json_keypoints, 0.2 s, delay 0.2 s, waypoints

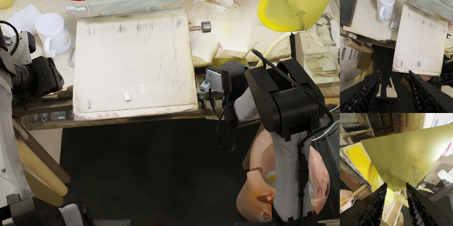R 479 -170 -21, 84 -22 -49, 49 -6 87, 42. L 273 288 235, 46 -11 -88, 26 -93 26, 59. Camera -114 7 854, 46 3 -89, 2 -100 -2
{"right": {"points": [378.0, -143.7, 37.4, 464.2, -167.8, -48.3, 494.4, -171.8, 5.5]}, "left": {"points": [217.6, 301.3, 340.3, 283.1, 251.4, 244.7, 262.4, 324.5, 224.6]}}

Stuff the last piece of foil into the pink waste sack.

{"right": {"points": [390.0, -145.1, 47.8, 487.6, -169.1, -24.7, 509.6, -174.0, 33.0]}, "left": {"points": [217.8, 300.8, 340.6, 283.4, 250.8, 244.8, 262.2, 324.8, 224.6]}}
